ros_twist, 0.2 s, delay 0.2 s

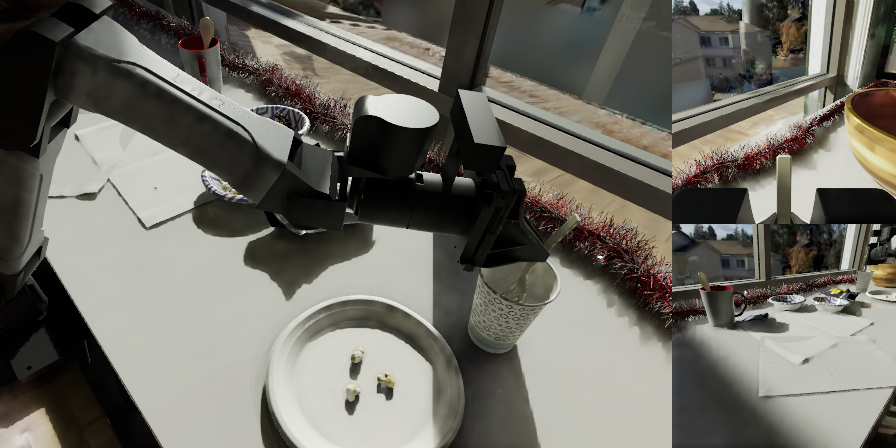R 437 -453 150, 69 -72 -10, -72 -69 0, 9. Camera 58 -543 476, 51 53 -67, 74 -67 3

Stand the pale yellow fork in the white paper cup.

twist: {linear: {x: 0.001, y: 0.001, z: 0.003}, angular: {x: -0.02, y: -0.01, z: 0.00}}
gripper: {position: 0.000}
